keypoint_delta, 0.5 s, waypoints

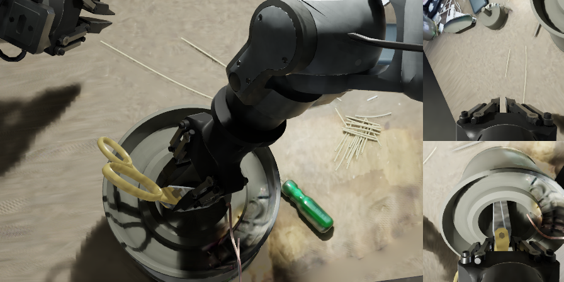R -45 718 169, -45 86 -23, 46 0 -89, 31. L -128 698 388, 38 84 40, -35 53 -77, 12. Camera 871, 0 95 31, 100 0 0

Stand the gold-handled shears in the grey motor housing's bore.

R500508500514499473486499527 L500500500498502497501497504
